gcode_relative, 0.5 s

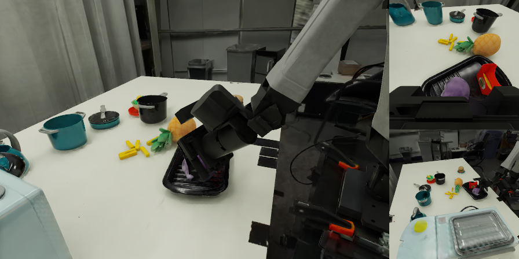R 358 118 28, 75 -11 -65, -11 -99 4, 54. Camera 103 480 380, 53 -71 -47, -81 -58 -4

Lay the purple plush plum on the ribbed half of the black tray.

G91 G1 X-0.1 Y-0.6 Z-0.3 A0.0 B0.0 C-0.1 S29.6
